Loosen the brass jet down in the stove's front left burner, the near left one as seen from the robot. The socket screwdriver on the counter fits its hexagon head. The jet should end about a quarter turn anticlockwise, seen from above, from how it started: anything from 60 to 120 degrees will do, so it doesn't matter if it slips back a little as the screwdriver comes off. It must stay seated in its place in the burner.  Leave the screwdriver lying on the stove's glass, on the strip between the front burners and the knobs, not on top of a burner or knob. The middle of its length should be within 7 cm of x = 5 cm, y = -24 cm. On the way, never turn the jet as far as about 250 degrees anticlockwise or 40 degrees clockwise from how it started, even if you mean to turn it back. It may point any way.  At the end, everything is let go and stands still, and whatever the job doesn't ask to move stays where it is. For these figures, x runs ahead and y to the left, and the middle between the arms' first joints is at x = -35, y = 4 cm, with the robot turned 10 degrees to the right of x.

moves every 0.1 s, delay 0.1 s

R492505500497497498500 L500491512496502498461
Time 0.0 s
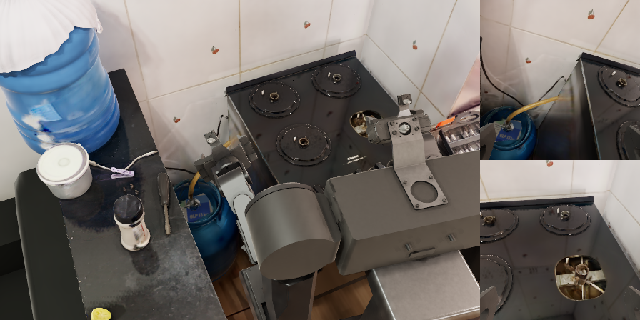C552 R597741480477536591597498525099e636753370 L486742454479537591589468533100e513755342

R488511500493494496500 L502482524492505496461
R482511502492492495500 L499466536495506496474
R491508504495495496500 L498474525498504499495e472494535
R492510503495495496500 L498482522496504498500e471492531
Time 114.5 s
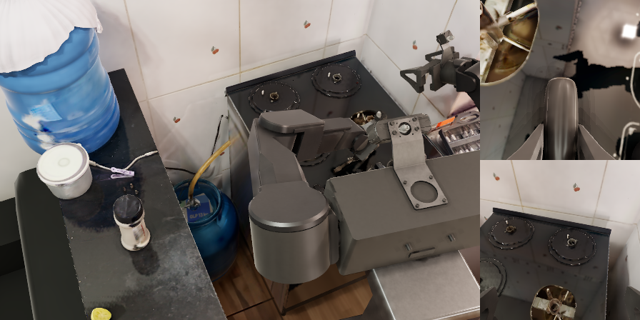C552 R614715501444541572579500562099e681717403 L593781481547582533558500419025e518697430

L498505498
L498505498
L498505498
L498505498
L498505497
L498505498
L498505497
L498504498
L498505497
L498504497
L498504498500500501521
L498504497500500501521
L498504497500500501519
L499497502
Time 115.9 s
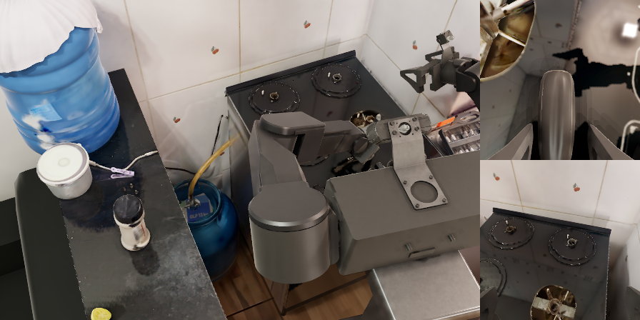C552 R614715501444541572579500562099e681717403 L593783480546582533558500419043e519698429

L500500500500500500500
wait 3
L498493501
L498486502
L498467503
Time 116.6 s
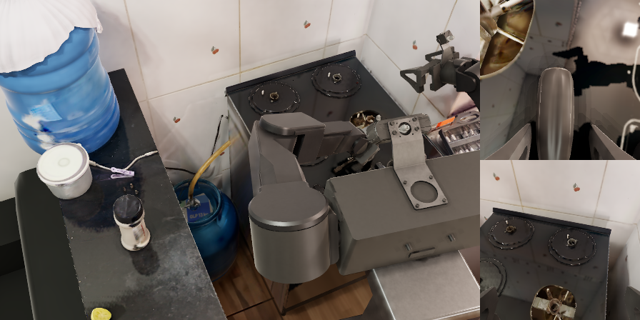C552 R614715501444541572579500562099e681717403 L593783479545583533558500419044e518697429

L497451505
L491440507503501498500
L485442503503501498500
L476451493
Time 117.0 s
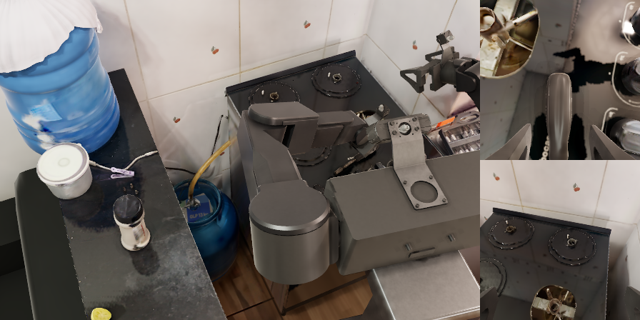C552 R614715501444541572579500562099e681717403 L591770478544584532558500419045e510691431

L470454490
L481466495
L494478501
L504487503
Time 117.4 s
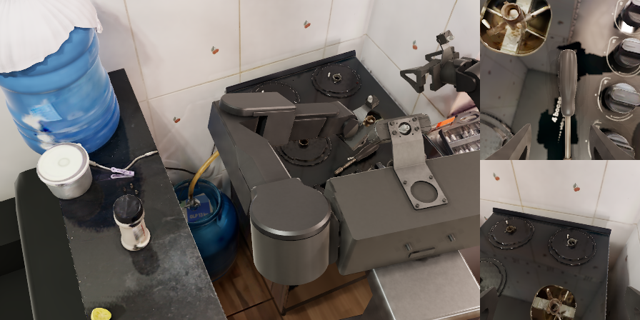C552 R614715501444541572579500562099e681717403 L581760475545584532558500419045e497684431

L504488503
L504488503
L503489504
L502492504
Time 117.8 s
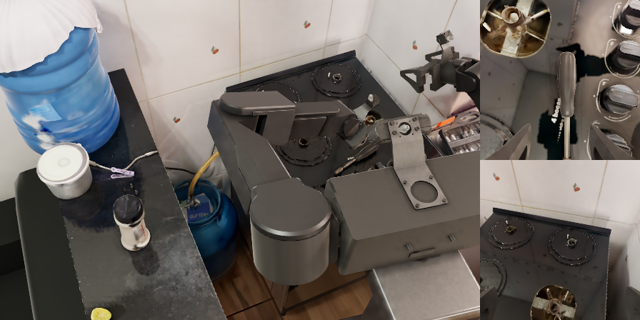C552 R614715501444541572579500562099e681717403 L582758475545583532558500419045e497683431

L501496501
hold
hold
hold
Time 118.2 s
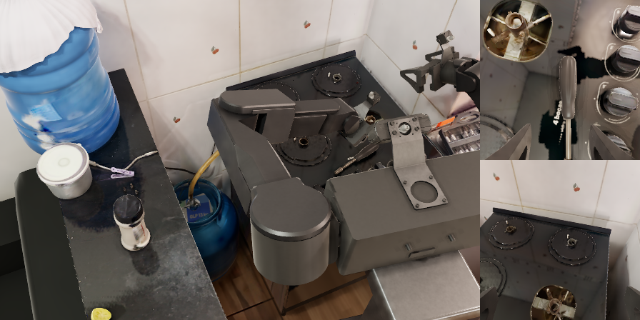C552 R614715501444541572579500562099e681717403 L582757476546583533558500419045e497682431

hold
hold
hold
hold
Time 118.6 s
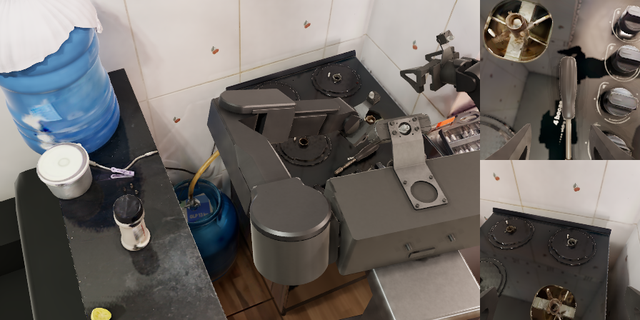C552 R614715501444541572579500562099e681717403 L582757476546583533558500419045e497682431

hold
hold
hold
hold
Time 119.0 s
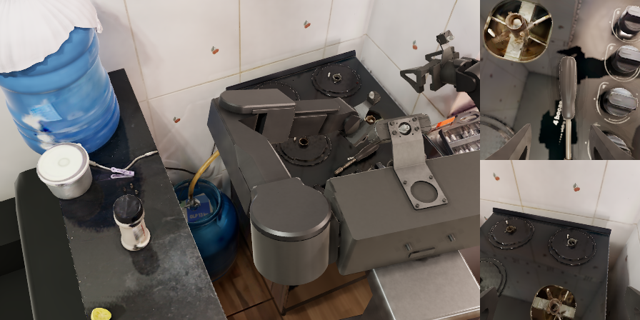C552 R614715501444541572579500562099e681717403 L582757476546583533558500419045e497682431

hold
hold
hold
hold
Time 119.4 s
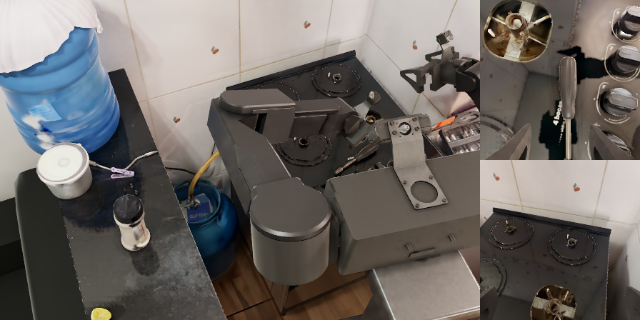C552 R614715501444541572579500562099e681717403 L582757476546583533558500418045e497682431

done
